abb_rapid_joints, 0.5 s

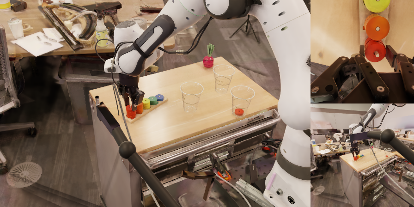R joints 16 42 10 -101 -11 141 -77, 586 279 58, 0 0 -100, -93 -36 0, 41. Camera -492 669 913, 73 -34 -59, -42 -91 0
MoveAbsJ [15.8,41.7,10.0,-101.3,-11.2,141.2,-76.8], vmax, fine, tool0;
g_MoveTo 40.9;

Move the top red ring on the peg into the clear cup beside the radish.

MoveAbsJ [15.6,40.4,10.3,-102.1,-11.0,139.7,-76.9], vmax, fine, tool0;
g_MoveTo 28.2;
